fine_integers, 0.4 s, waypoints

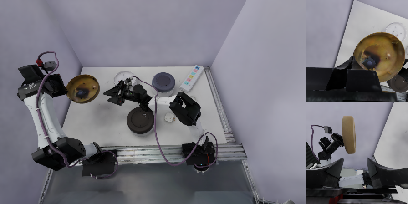R 291 218 231, 31 95 6, 9 4 -99, 81. L 310 434 285, 72 14 -68, 21 -98 2, 2. Camera -135 6 857, 51 -5 -86, -8 -100 2
29137,21807,23091,-15039,1826,-3184,8128,31034,43439,28458,-28031,-3138,-12320,218

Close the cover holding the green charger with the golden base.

29264,22305,23170,-14812,1960,-3264,8176,31042,43208,28454,-28128,-3167,-12356,0
